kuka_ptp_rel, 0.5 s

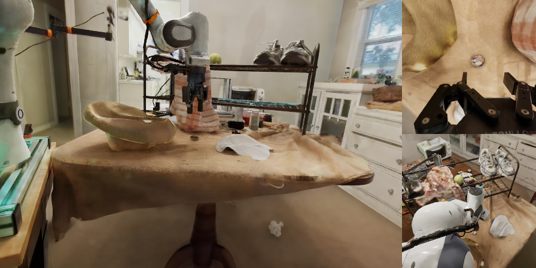R joints 48 26 -38 -119 22 140 56, 582 113 122, 3 1 -100, 87 49 3, 65. Camera 189 -663 238, 47 85 -23, 88 -47 6

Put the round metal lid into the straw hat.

PTP_REL {A1 0.12, A2 0.29, A3 -0.22, A4 0.30, A5 0.21, A6 -0.48, A7 -0.17}
GRIP(65.1)
